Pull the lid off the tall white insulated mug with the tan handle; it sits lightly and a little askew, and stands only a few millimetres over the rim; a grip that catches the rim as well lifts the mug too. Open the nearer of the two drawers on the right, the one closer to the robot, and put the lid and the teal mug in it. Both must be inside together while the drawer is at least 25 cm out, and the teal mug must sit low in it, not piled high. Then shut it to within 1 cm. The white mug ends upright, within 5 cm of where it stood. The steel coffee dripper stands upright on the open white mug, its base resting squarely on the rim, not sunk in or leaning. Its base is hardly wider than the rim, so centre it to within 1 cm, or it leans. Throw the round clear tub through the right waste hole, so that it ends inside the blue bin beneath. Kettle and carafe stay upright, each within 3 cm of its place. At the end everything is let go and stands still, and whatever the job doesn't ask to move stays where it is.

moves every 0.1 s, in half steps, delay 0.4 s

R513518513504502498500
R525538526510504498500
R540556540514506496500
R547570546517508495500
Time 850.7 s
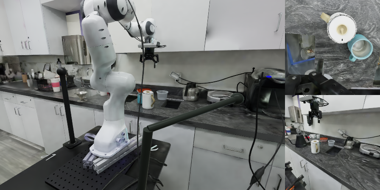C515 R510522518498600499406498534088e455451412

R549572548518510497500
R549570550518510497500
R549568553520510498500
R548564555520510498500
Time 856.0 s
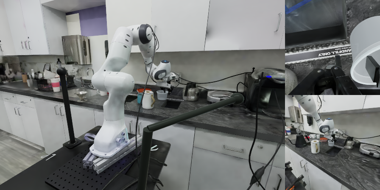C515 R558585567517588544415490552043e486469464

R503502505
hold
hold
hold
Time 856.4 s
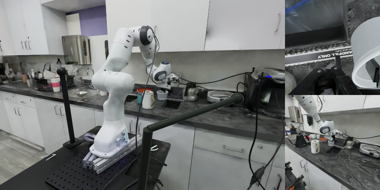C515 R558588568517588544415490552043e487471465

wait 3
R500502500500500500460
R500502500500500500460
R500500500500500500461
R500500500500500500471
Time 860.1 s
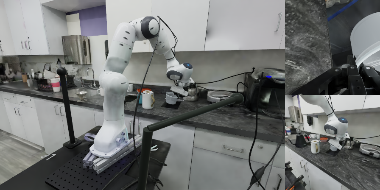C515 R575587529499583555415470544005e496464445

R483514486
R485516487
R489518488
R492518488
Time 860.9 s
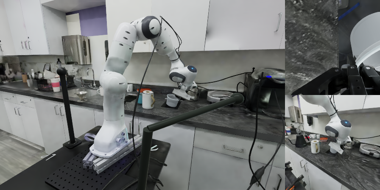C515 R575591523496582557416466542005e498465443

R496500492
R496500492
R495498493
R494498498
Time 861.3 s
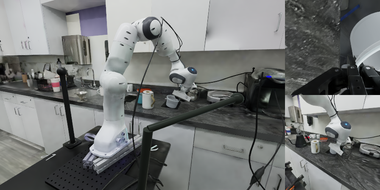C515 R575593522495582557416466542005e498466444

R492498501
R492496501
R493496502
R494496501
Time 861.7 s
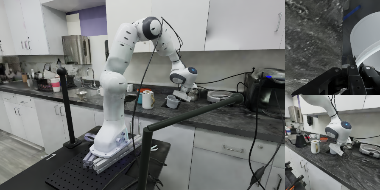C515 R576593521495582557416466543005e499466443

R498496499
R498496499
R500496497
R498496499
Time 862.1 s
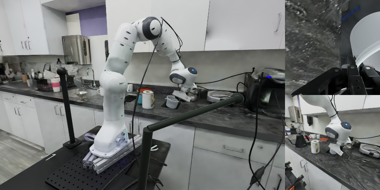C515 R575594522495582557416466542005e498466444

hold
hold
hold
hold
hold
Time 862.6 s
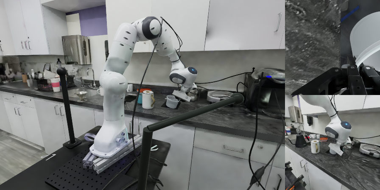C515 R575593522495582557416466542005e498465444

R500500500500500500535
R500500500500500500535
R500498500500500500533
R500498500500500500523
R499474486500500500514
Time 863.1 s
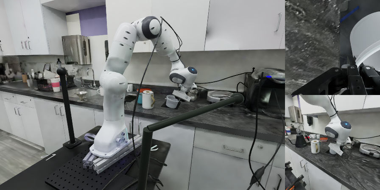C515 R574593521495582557416466542007e498465443

R494450472500500500505
R486434447494508501500
R479428428489514501500
R467448414477524502500
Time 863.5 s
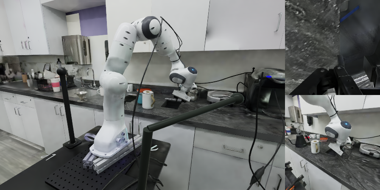C515 R574592521495582557416465542041e497464443

R460468410472532503500
R458486412467538502500
R461496414464542499500
R467496414463544498500
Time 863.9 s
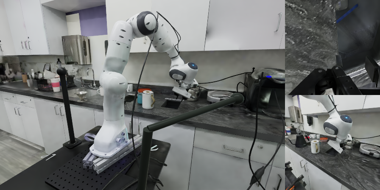C515 R574583514498583555420465549041e490460439

R474492414463544498500
R483480414466544498500
R490472412467544496500
R498468423485540496500
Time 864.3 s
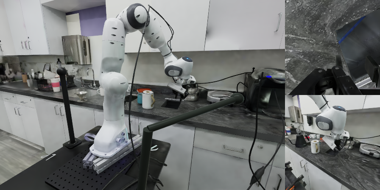C515 R568582502504591540434472569041e480455434

R503466436502538494500
R507470447521534494500
R511472455532532492500
R512474460539530490500
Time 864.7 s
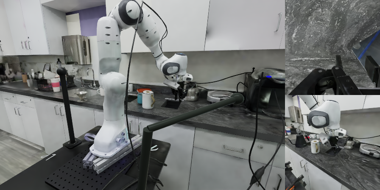C515 R565579490509597524452483586041e472453429

R512472463540526489500
R512470466541526487500
R515468466540526486500
R516466464540526486500
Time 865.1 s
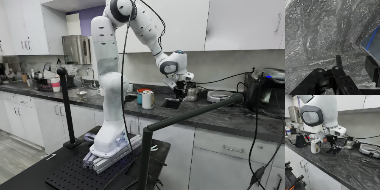C515 R565575483515592535470470591041e466451424

R518464463539526488500
R519462461539528488500
R518460463540526489500
R518458463540526489500
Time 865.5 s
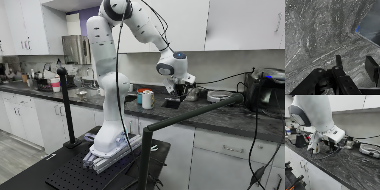C515 R566572478524581553483450585041e462451419

R519458461540526489500
R520458460540526489500
R521460458540528489500
R524464455540528489500
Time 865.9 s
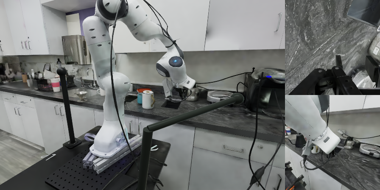C515 R568567473536567565495432573041e459451414

R524468452540530489500
R525474451539530490500
R525480448539530490500
R526484449538530492500
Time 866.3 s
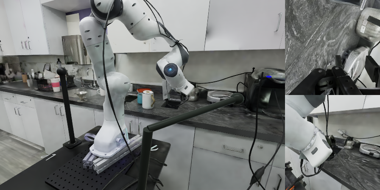C515 R570562468548550572503417555041e456451409

R526490449536530491500
R527498447535532492500
R529508449535532492500
R531518446532530495500
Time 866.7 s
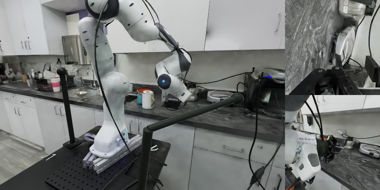C515 R573557463560530574508406532041e456452407

R537526442529528496500
R546548434515520497500
R554566428501510498500
R561582426492504501500
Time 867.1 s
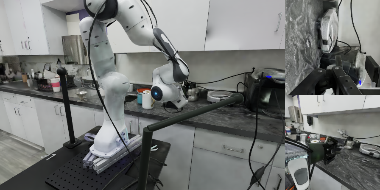C515 R575554458572511568508401507041e459452407

R556574440487500503500
R556584450485496503500
R553594458486492504500
R554604456488492506500
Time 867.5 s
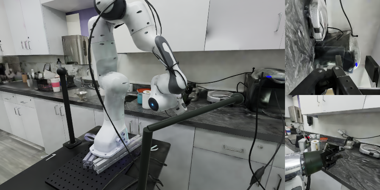C515 R580558449579501562505400496041e470452412

R546598463488492506500
R545606464489492507500
R548608467489492507500
R552616462489492507500
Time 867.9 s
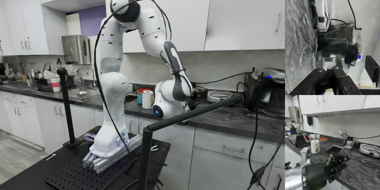C515 R586565443579502561503400499041e484456420

R545602470492494506500
R547608471494494508500
R548612470495494506500
R551618466495494506500
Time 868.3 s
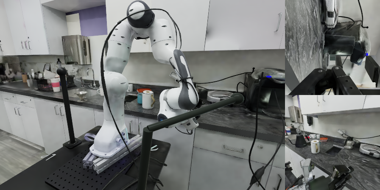C515 R590575438578504563503400503041e499463427

R544604471495496506500
R544608471495496506500
R544610471496496505500
R548616467496496505500
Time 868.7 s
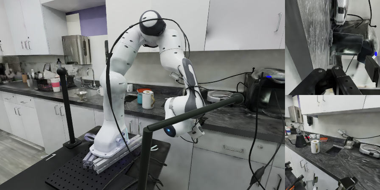C515 R596585434577506564504400505041e511472430

R540604470498496506500
R540610470498496506500
R541612469499496504500
R545618467497496503500
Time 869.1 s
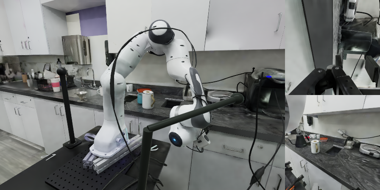C515 R601596429576508564504400508041e521482431

R536606472
R537610471
R536608472499496504500
R536604472
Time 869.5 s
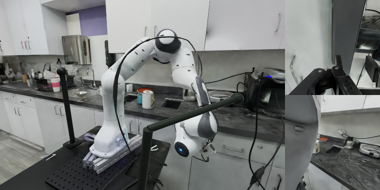C515 R606606425576510565504401510041e528493430

R531598474
R525588479
R520580482
R516572487502498504500
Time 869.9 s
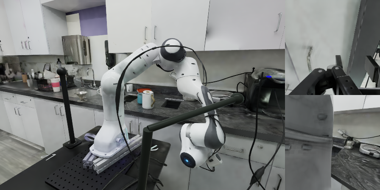C515 R611616421575511565504401512041e533503427

R513566487
R512560489
R509558489
R509558489
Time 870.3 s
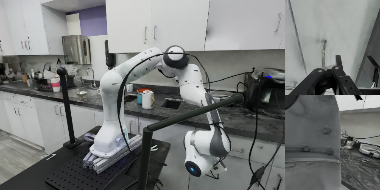C515 R614622418574512566504401513041e536510425

R507558488
R506556489
R504552493
R502546494
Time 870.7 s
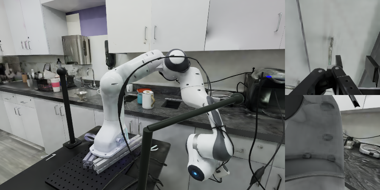C515 R616625417573512567503401514041e537513424

R501542496
R498540496
R499536494
R499528494
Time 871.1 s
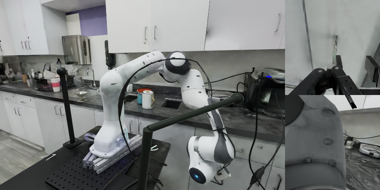C515 R616627417573512567503401514041e537516423

R503516497
R503506500
hold
R502496501
